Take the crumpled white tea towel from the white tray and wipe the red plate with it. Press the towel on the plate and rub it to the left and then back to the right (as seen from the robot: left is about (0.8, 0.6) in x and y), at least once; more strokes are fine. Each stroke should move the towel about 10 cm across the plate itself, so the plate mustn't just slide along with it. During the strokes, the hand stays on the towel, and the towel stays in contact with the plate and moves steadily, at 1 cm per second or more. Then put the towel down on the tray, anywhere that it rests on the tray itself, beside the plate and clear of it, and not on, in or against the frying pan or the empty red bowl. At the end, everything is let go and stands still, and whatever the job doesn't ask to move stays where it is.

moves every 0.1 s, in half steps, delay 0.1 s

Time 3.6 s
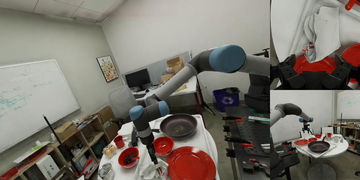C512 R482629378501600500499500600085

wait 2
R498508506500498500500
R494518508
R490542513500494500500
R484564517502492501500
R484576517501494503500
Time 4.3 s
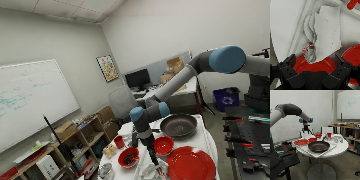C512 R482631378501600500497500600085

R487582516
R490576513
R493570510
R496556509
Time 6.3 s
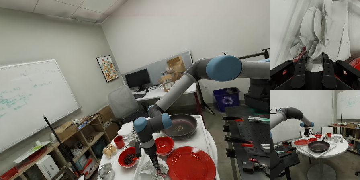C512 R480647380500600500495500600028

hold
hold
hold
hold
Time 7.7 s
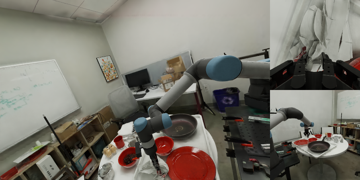C512 R480647380500600500495500600028

hold
R498492499
R498488499
R500480500
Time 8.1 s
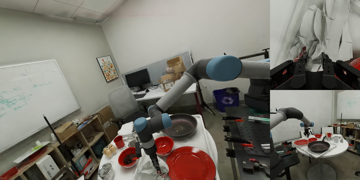C512 R480647380500600500495500600028

R498474499
R503450499
R505430498500496500490
R518400495500492500490
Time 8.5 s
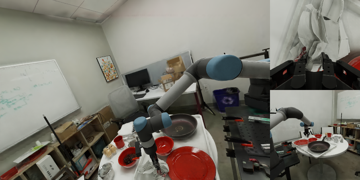C512 R481646380501600500495500600027

R530378491500486500490
R558384482499480502490
R583398475499474502490
R619426471499468502490
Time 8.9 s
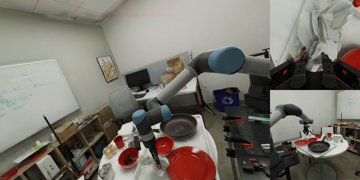C512 R485634379501600500490500599027

R649452469499462502490
R664480493499460502490
R674502517499462502490
R664520549501466503490
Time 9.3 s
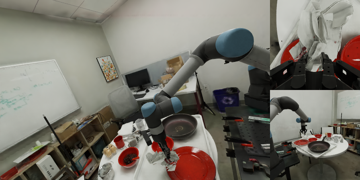C512 R501629376501600500475500597027

R652532572501472503490
R627534579501478503490
R606532581499484502490
R578522567499488502490
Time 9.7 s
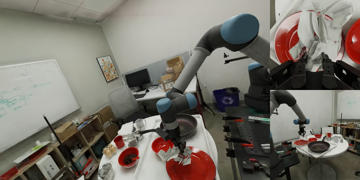C512 R520633382501600500463500593027

R556514553499492502490
R532506536
R516500522
R505494513
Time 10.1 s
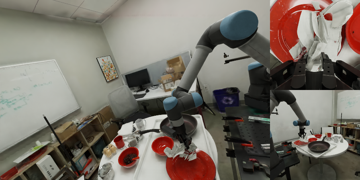C512 R528637389501600500459500591027

R499492508
R497490507
R495490507
R496492505
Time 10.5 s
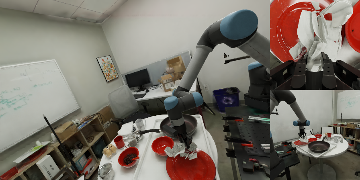C512 R529636390501600500459500591027

R497496503
hold
hold
hold
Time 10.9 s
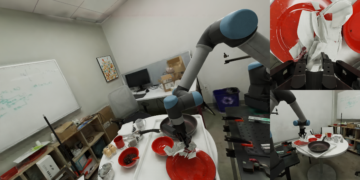C512 R529636390500600500459500591027

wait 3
R497520501
R495538502
R496552500
R498560499
R499554497
R500548496
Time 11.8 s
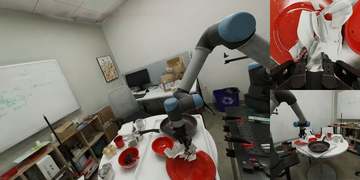C512 R528640390500600500459500591027

R503534484
R506524472
R509516445
R510512422
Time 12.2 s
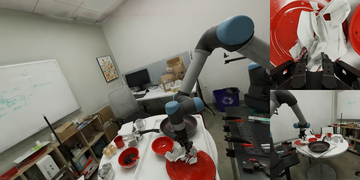C512 R528644388500600500459500591027

R513510394
R517508376
R517508370
R519508371
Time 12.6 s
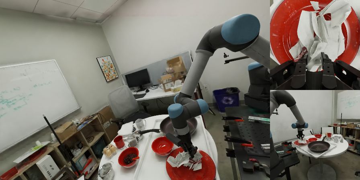C512 R529645378500600500459500591027

R517508390
R516508409
R511508450
R506508487
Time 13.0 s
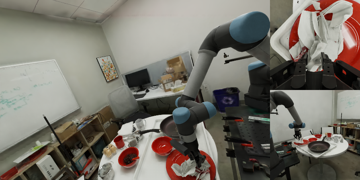C512 R530645364500600500459500591027

R501508533
R497508566
R495510602
R491506627
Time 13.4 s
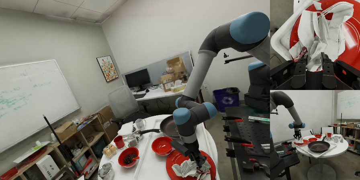C512 R530645367500600500459500591027

R489504635
R489504635
R491502616
R493502595
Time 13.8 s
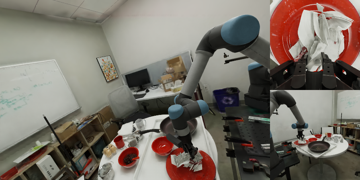C512 R529646382500600500459500591027

R497500551
R501500513
R505500467
R510500432
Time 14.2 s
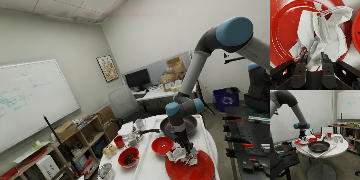C512 R528646389500600500459500591026

R514500397
R516502372
R518504364
R518506364
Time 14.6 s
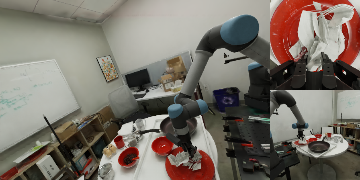C512 R529645377500600500459500591026

R518508383
R515508404
R512508446
R507508483
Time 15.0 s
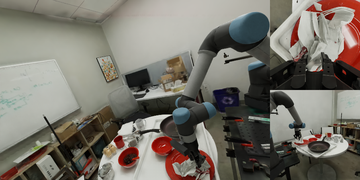C512 R530645365500600500459500591026

R503508528
R500510561
R494510593
R492506619
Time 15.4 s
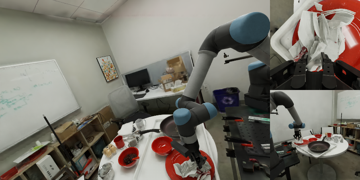C512 R530646366500600500459500591026

R489504626
R488502628
R492502608
R494502589
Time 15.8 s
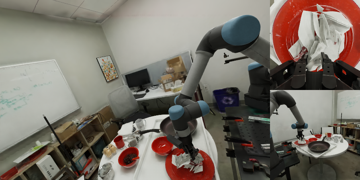C512 R529646380500600500459500591026

R498502560
R498502539
R501500522
R502500512
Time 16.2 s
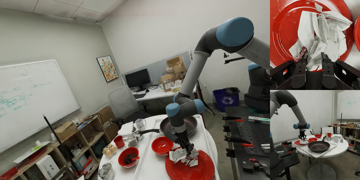C512 R528647388500600500459500591026

R503500508
R503500503
R503500503
hold
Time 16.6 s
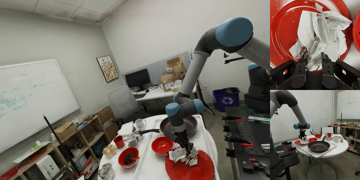C512 R528647389500600500459500591026

hold
hold
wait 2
R501504487
R502506475
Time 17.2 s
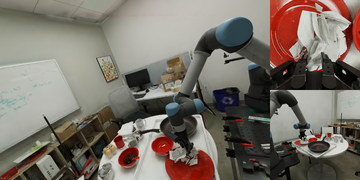C512 R528647390500600500459500591026

R505506448
R507506423
R511508394
R514508373
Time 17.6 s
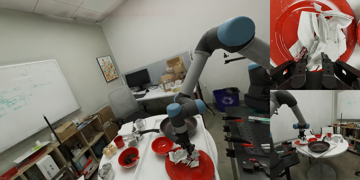C512 R529646385500600500459500591026

R516508367
R516510367
R515510386
R513510405
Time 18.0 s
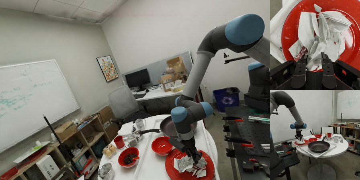C512 R530646371500600500459500591026

R509510445
R504508480
R501510522
R498510556
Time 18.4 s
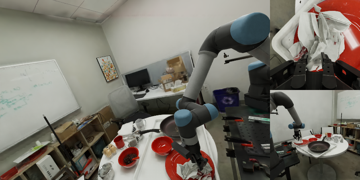C512 R531647364500600500459500591026

R495512587
R491510612
R491508620
R491508620
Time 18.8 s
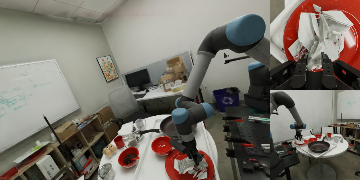C512 R530647372500600500459500591026

R492506603
R494506585
R497504557
R498504534
